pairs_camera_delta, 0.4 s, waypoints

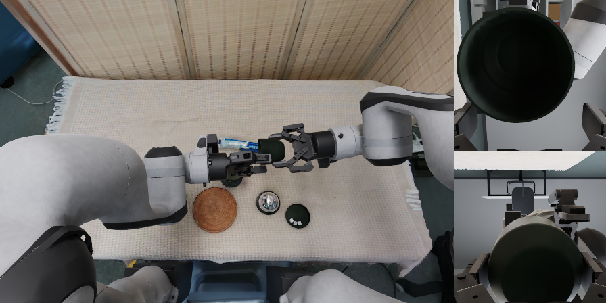R 132 -2 684, -99 13 9, 9 92 -37, 69. L 106 35 661, 100 -5 -2, -3 -37 -93, 85. Camera 876, -1 -37 -93

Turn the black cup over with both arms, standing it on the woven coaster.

R: position x=+0 y=+0 z=+0 rotation rx=+0.0 ry=+0.1 rz=+0.1 grip=-40 | L: position x=+5 y=-23 z=+15 rotation rx=-0.5 ry=-1.4 rz=+0.2
